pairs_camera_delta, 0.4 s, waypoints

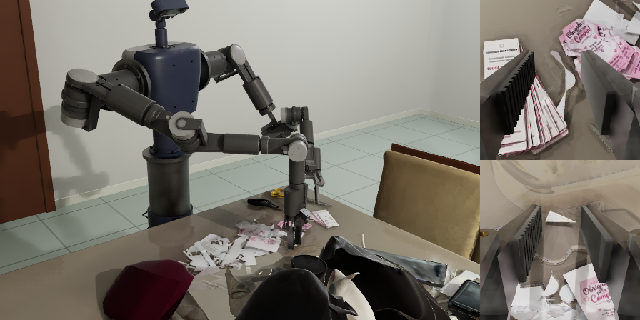R 174 262 1753, 1 94 34, -64 27 -72, 31. L 245 140 1907, 1 93 -37, -100 -1 -6, 35. Camera 863, 0 -94 -34

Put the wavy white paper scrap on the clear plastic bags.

R: position x=+0 y=+0 z=+0 rotation rx=+0.1 ry=+0.0 rz=+0.1 grip=-9 | L: position x=-9 y=+28 z=+1 rotation rx=-2.7 ry=+3.6 rz=-1.1 grip=-1
